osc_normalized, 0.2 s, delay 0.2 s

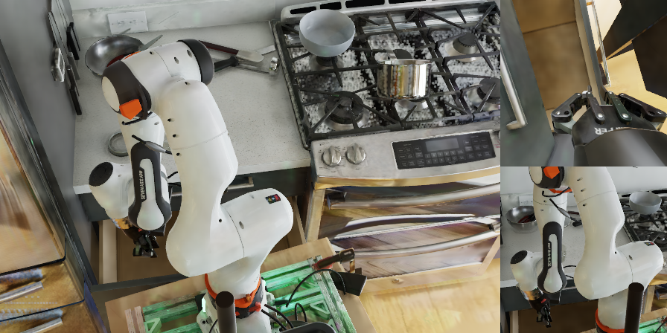R 299 144 -105, -10 -23 -97, -92 38 0, 27. Camera -626 161 1381, 59 -19 -78, -30 -95 0

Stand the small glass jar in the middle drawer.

[0.092, -0.031, 0.268, 0.025, -0.055, -0.157, 0.40]
